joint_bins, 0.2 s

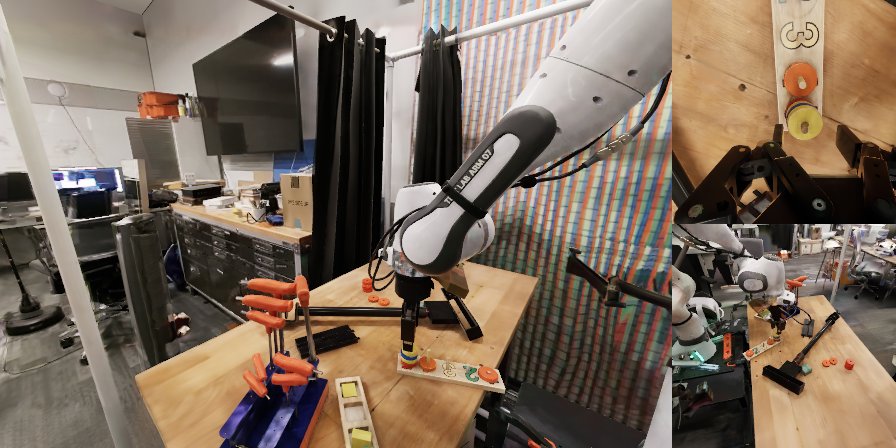R joints -10 -9 7 -156 2 147 -30, 398 -26 76, -1 -1 -100, -42 91 -1, 48. Camera 140 457 474, 68 -69 -24, -71 -70 -2

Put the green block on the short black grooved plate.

132 120 140 124 134 125 166 155
